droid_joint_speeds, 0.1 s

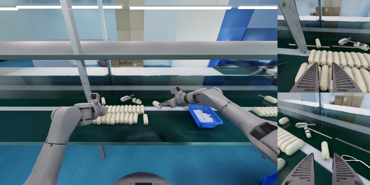R joints -32 -38 -35 -77 36 -41 22, 613 -167 75, 66 44 -61, 56 -83 -1, 60. L joints 66 14 -2 -124 -42 70 34, 498 278 109, 81 9 -58, 11 -99 0, 43. Base. Camera -120 25 603, 86 0 -50, 0 -100 0

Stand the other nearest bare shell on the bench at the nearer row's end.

[0.06, 0.00, -0.04, 0.13, -0.05, 0.10, 0.09, 0.49, 0.11, 0.05, 0.00, -0.08, 0.00, -0.05, -0.02, 0.64, 0.000, 0.000, 0.00]
